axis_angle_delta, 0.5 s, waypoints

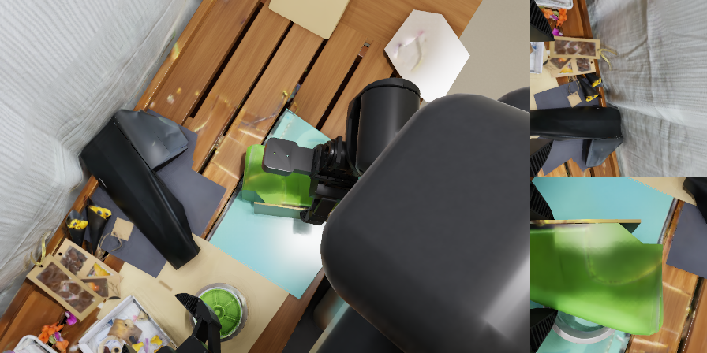R 189 -92 61, 15 20 -97, 48 -87 -11, 82. L 258 222 238, 80 -13 -59, -15 -99 1, 94. Camera 149 90 1193, 10 -14 -99, -80 -60 0

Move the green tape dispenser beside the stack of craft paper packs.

right position: 0.7 0.4 2.3; rotation: 0.52 -0.85 -0.09 1.5; gripper: 4.1
